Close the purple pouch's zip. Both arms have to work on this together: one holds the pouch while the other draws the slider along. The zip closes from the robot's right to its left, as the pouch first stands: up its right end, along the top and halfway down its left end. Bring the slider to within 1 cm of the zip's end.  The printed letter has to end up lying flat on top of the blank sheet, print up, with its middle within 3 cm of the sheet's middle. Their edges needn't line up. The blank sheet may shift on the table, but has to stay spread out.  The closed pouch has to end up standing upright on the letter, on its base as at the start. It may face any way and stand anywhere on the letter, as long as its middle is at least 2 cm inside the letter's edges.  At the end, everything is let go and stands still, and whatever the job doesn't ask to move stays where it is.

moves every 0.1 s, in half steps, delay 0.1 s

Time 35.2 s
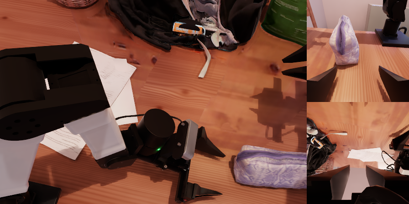C560 R565615336425563521477506403028 L537650291591535477522506597084

R506514470483500498500 L514490546513480493500
R506514472481502498500 L510490545511478494500
R508514472481502498500 L510490545511478494500
R508514472481502498500 L510490547511478494500
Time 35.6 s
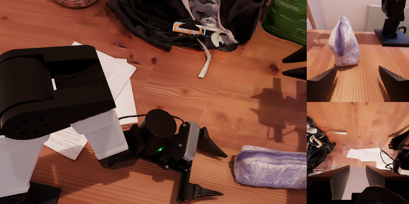C560 R565615335425562520479506402028 L538650290591533476524505597084

R505512476485502497500 L510492547511478495500
R505510485491500496500 L507494541510480498500
R502504491493500497500 L505498532506484499500
R501502496 L504498520504490499500
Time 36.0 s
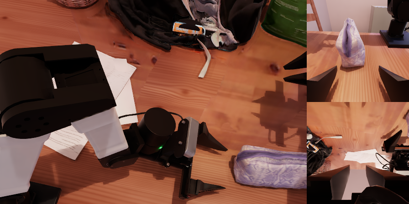C560 R566617333425564517478500402028 L539649294593533483518501598084

L503498512502494500500
L501500506
hold
hold
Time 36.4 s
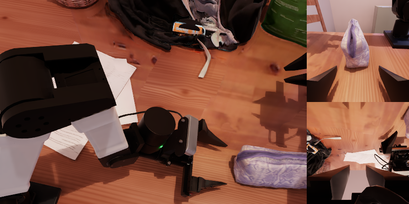C560 R566617332426565516478499402028 L539649296594532486515500599084

hold
hold
L525504494499500494500
L553508488499500488500
L564508486498500490500
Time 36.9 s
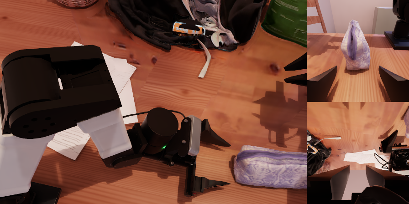C560 R566617332426565516478499402028 L542649296594530486515499599084

L561502489
L540502493
L529510494
L531512493
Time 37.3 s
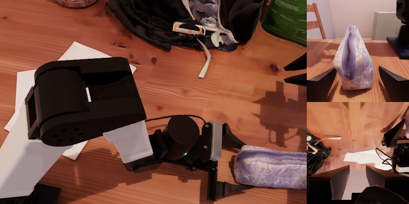C560 R566617332426565516478499402028 L553649294596526486515499599084

L525510492
L509510496499500504460
L502508498501500504460
L500508498500500502460
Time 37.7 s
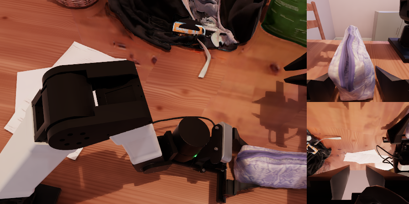C560 R566617332426565516478499402028 L557650293595527486515499599063

L500506498500500502460
L500506498498502502460
L500506498498502502460
L498506498500500502460
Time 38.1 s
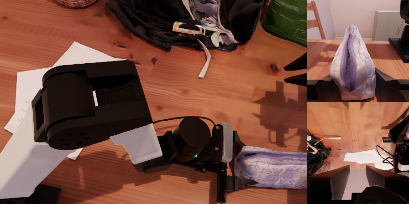C560 R566617332426565516478499402028 L557650293595527486515499599055

L498492498
L498480498
L500470498
L502462500
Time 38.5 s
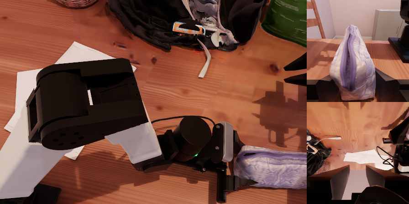C560 R566617332426565516478499402028 L556649293595529486514500599055

L504468499
L502482500
L502488500
L504486499
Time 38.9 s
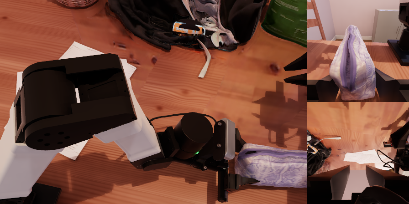C560 R566617332426565516478499402028 L556646293594530486514500599055

L504486501
L504484501
L504486501
L504490501
L502494500
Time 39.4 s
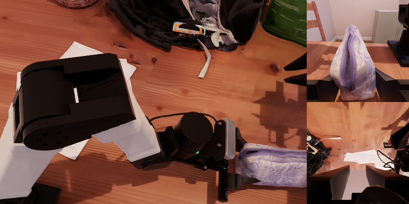C560 R566617332426565516478499402028 L556645293595529486514500599055

L500496500
hold
hold
hold
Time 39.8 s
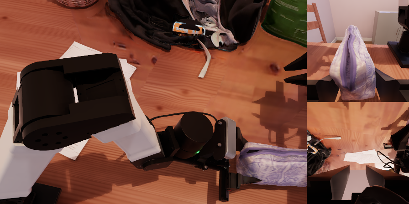C560 R566617332426565516478499402028 L557645293595528486514499599055

hold
L480496521498502500490
L460492543
L464492543500502500490
L464494541
L456494540500508500490
